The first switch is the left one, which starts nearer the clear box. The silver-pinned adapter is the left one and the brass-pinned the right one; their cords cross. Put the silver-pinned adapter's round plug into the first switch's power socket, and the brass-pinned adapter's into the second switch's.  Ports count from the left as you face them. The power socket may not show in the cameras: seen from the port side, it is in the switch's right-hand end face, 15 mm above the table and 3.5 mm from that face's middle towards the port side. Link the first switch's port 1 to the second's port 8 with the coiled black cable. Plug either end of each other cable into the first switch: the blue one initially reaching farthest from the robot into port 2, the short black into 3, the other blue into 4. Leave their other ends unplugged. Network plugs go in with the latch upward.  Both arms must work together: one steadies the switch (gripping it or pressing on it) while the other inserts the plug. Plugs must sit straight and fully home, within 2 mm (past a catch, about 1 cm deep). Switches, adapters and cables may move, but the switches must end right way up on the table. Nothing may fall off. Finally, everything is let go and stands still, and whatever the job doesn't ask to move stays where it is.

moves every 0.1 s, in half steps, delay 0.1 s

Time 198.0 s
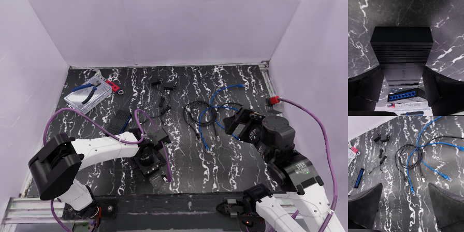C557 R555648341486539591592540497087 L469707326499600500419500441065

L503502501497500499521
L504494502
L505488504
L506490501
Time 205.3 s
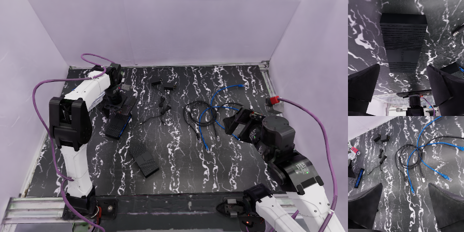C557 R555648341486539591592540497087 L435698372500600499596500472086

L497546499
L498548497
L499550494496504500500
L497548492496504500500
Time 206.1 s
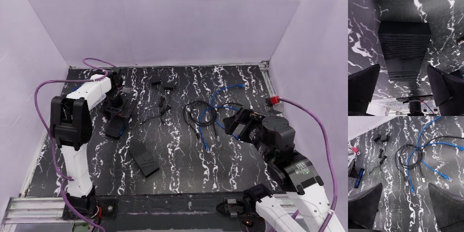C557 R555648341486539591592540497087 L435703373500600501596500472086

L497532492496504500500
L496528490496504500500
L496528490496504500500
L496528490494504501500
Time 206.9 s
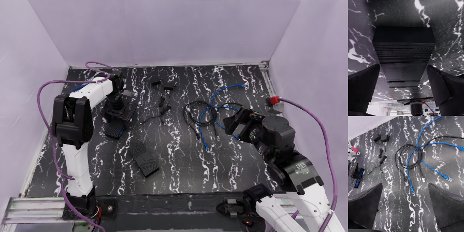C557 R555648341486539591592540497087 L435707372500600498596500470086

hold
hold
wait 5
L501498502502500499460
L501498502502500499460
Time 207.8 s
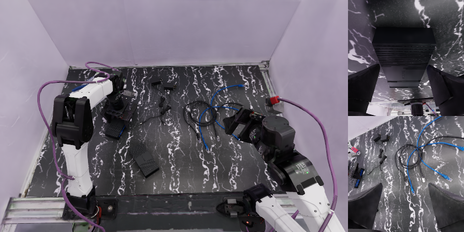C557 R555648341486539591592540497087 L435708372500600498595500470081

L501498502502500499465
L500498500502500499476
L500498500502500499476
L500498500500500500476
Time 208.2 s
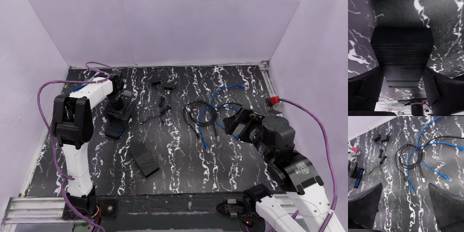C557 R555648341486539591592540497087 L435707372500600499595500470066

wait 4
L500488500
L500478500
L500452500
L500428500
L512410500503494501490
L524406492503490501490
L552424477500478500490
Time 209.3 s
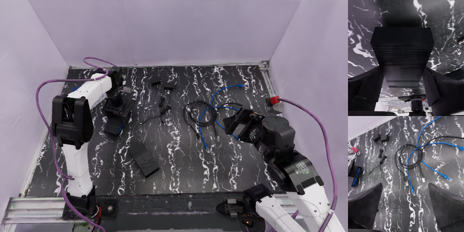C557 R555648341486539591592540497087 L435702373500600499596500470066

L578436466500468500490
L580448466502468499490
L590454467504462500490
L591458472504456500490
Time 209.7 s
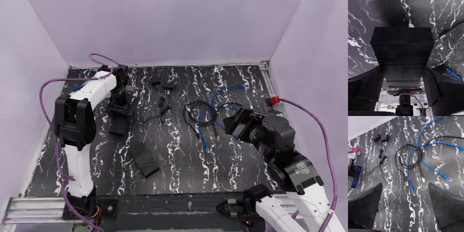C557 R555648341486539591592540497087 L443697370499600497598500480066

L586462472504454500490
L592464470504452500490
L595466471506450499490
L595466474506452499490
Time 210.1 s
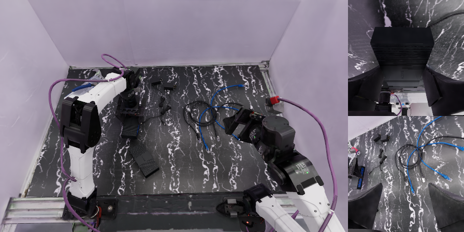C557 R555648341486539591592540497087 L455697366498600496600501498066

L596466473506452499490
L597466475506450499490
L593466475506452499490
L593470468503450498490
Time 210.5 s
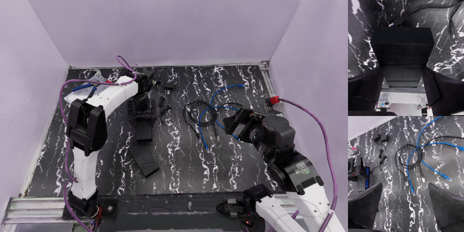C557 R555648341486539591592540497087 L469696362498600498599502516066

L592476462503448498490
L585478459502452499490
L582480451502452499490
L579480441502450499490
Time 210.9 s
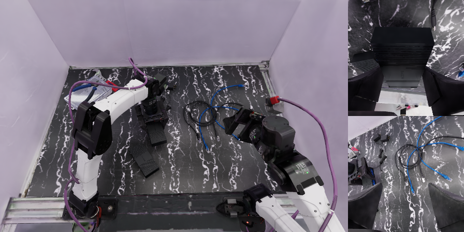C557 R555648341486539591592540497087 L481695357499600498593502535066

L572480441502452499490
L569480433502450499490
L571476432503450498490
L566474435505452497490
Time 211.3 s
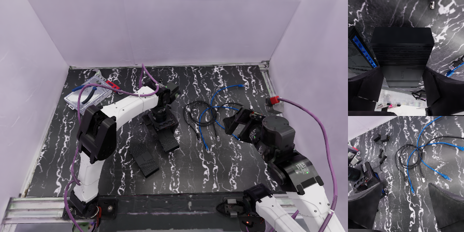C557 R555648341486539591592540497087 L491696349497600497585504552066

L569476433505450497490
L569482433504448495490
L558484445504456495490
L543502456504462495490
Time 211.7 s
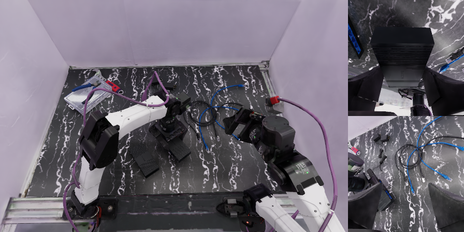C557 R555648341486539591592540497087 L501696339497600498574504567066

L534514467504470495490
L522526479504478495490
L519526488504484495490
L517522494506490494490
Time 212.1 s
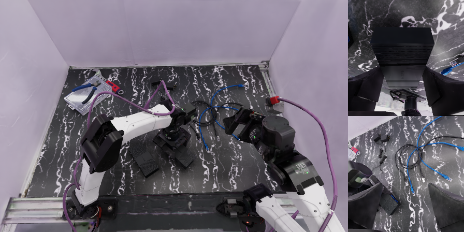C557 R555648341486539591592540497087 L504701334496600497565505576066

L516516495504494495490
L513516494502496496490
L510514494
L508516490
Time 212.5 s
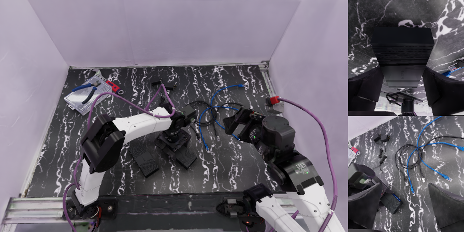C557 R555648341486539591592540497087 L505704335498600499564502577066

L506520487
L504520488
L504518488
L506518487
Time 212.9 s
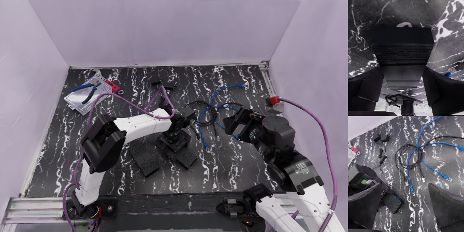C557 R555648341486539591592540497087 L506706335499600500563501577066

L504514488
L504514488
L503512486
L503512486
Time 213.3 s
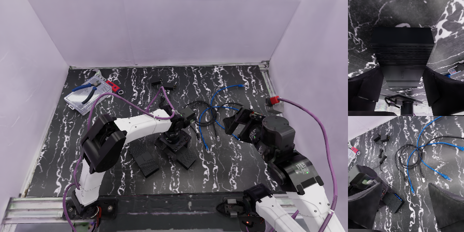C557 R555648341486539591592540497087 L506706335500600500563500577066

L502512485
L500512486
L500512486
L499510491
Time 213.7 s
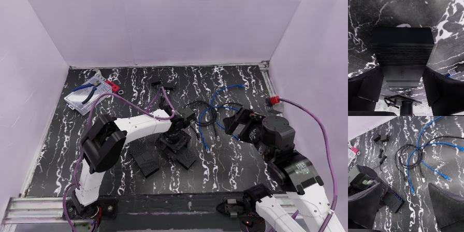C557 R555648341486539591592540497087 L506707335500600500563500578066

L500506493
L499506494
L497506495
L498506497
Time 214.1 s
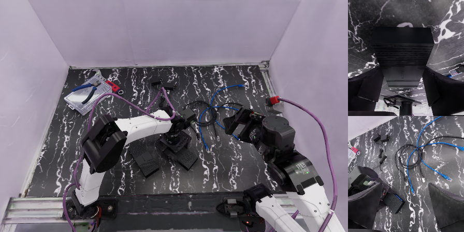C557 R555648341486539591592540497087 L506707334500600500562500579066

L498506497
L498504497
L496504498
L496502498
L496502498
R486506497499496498500 L496502498498500501522
R473514495497494495500 L496502498500500500522
R449528490495488492500 L496500498500500500520
R434540489492486486500 L501490502
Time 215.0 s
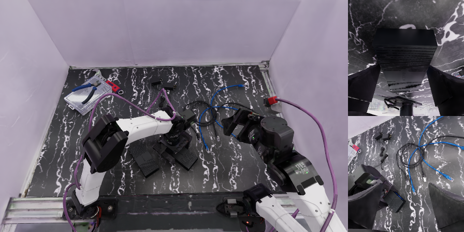C557 R552649340483539590592539501087 L505709334498600498562502578085

R438546492490490485500 L506484506
R440548495492492484500 L506468506
R441546497495494484500 L506452506
R436544495495492484500 L507436507
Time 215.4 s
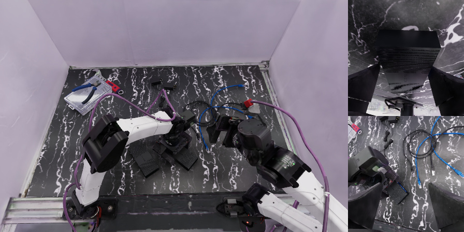C557 R540655337475546585594532511087 L505709333498600498562503578086

R455528500499498491500 L508438509
R453526501499498491500 L510428515506504494500
R448524500500496493500 L504424518505508492500
R430534494498490489500 L501414521505510492500
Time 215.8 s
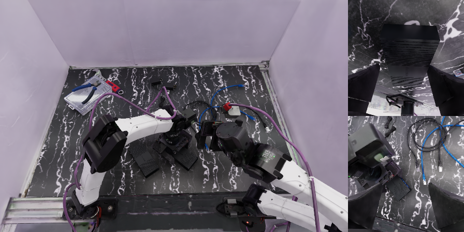C557 R531662336472552581595525516087 L505705333496600497562505578086

R447524498499494491500 L502424518506510491500
R445524499499494491500 L492438521505518492500
R442516498501492494500 L482450528505524492500
R424514496501488494500 L478450537506532491500
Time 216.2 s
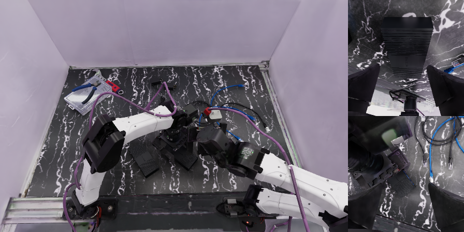C557 R522670334471559576596517523087 L505701333495600496566506575086

R438502499502492499500 L484452538508524490500
R436500500502490499500 L484458538508528490500
R431500499502490499500 L482462539506532491500
R416510494500484496500 L478464547506538491500
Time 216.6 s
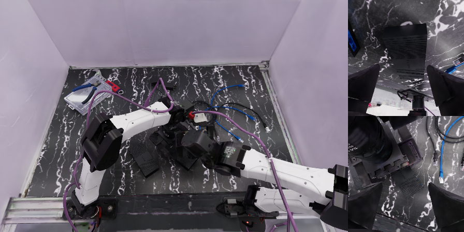C557 R513675332470563572595512529087 L502699336496600496575506566086

R432508493501488497500 L483466544508530490500
R434510492499486498500 L479474542506532491500
R428508491498484497500 L478478540506534494500
R407514487497480495500 L475480544506540494500
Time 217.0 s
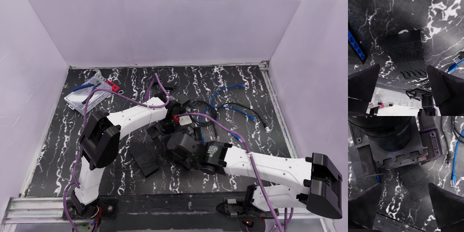C557 R504680331469566568593508535087 L498698339497600497583504555086

R426512487497482495500 L482480539506530494500
R424516484496478493500 L486478537507534493500
R424514484496478493500 L486476537507538493500
R409518484495476492500 L479476546507540493500
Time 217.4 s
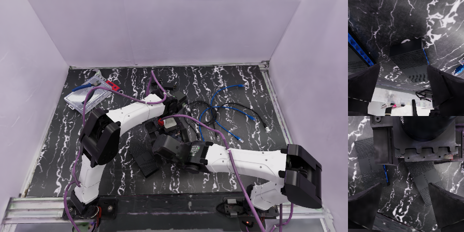C557 R494684330468570563591504542087 L495698342497600496590505543086

R428516484496480493500 L483478544507530493500
R432520481496480493500 L475480544506532494500
R430518482495478492500 L472480546506538494500
R421518483495478492500 L473478548507540493500
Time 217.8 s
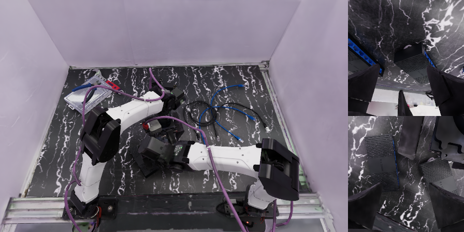C557 R483689328466574558587501549087 L492699346497600496595504529086

R429520481495478492500 L467480556507546493500
R447520479494482490500 L460480560507552493500
R469508481496486493500 L458480564507558493500
R482498486497490495500 L453480567507562493500
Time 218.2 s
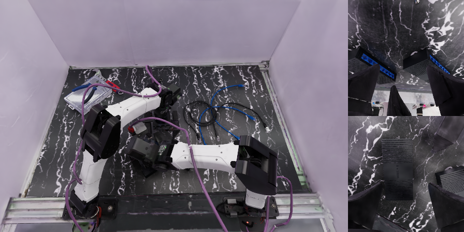C557 R473693327464577553583500556087 L487699351497600496599503510086

R497496488500494496500 L451482566506564494500
R500496488 L451480566507566493500
R499494491 L451482566507566493500
R499494491 L450482564507566493500
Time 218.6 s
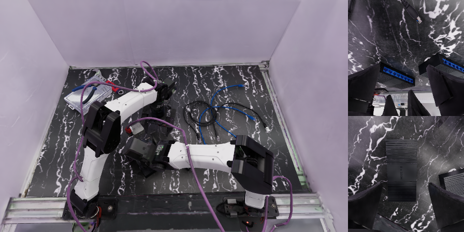C557 R472694326464578551582500558087 L481700357498600496599502483086

R500494493 L450480567508566495500
R500496496 L450482567508566495500
L451480566508564495500
L454480562508560495500
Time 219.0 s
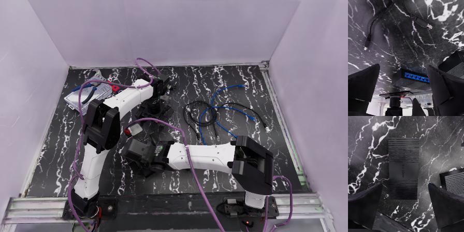C557 R471693325464578551581499559087 L474701364498600496590500456086

L461480555508550495500
L465478550508542495500
L472478546508536495500
L475478544510530496500
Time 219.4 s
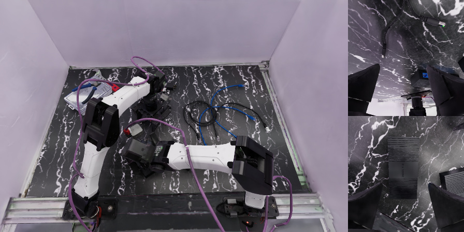C557 R472693325464578551581499559087 L469702368498600495578499437086

L477478543510526496500
L478478540510524496500
L478478540510522496500
L478478540510520496500
